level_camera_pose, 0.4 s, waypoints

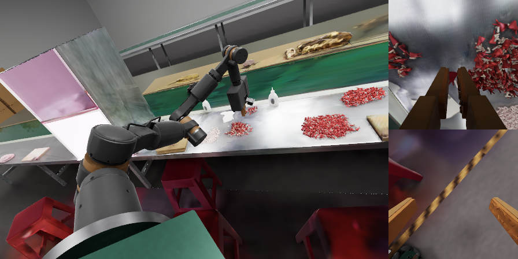R 473 870 -264, 42 88 23, 46 2 -89, 72. L 59 497 720, 0 100 0, -47 0 -88, 7. Base. Head 63 49. Camera 545, -21 57 80, 94 34 0
R618717184542588523546502411072 L515624430500600500453500412007 B500500500 E500500

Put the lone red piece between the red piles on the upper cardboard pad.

L486623430501600500492500400001
